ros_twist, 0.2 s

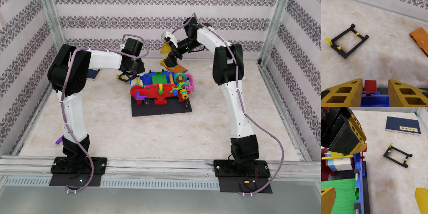R 470 -2 185, 1 85 -52, 100 1 3, 88. L 440 124 142, 77 -6 -64, 11 -97 21, 25. Camera -534 -14 820, 73 2 -69, 2 -100 0

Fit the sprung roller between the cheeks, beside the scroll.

right_twist: {linear: {x: 0.000, y: 0.000, z: 0.000}, angular: {x: 0.00, y: 0.00, z: 0.00}}
right_gripper: {position: 0.088}
left_twist: {linear: {x: -0.007, y: 0.005, z: 0.038}, angular: {x: 0.00, y: 0.00, z: 0.00}}
left_gripper: {position: 0.026}
